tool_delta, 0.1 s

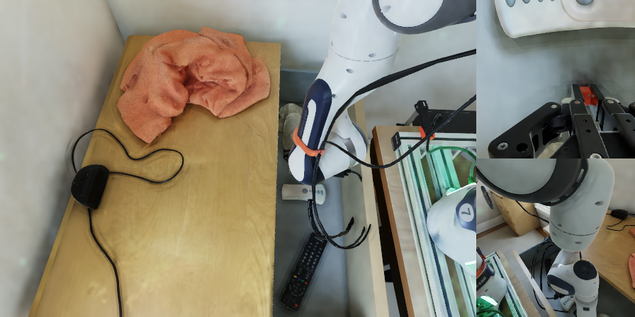R 196 884 424, -1 100 0, -100 -1 8, 14. Camera 671, 0 89 46, 100 0 0

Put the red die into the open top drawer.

R500497501501500500520
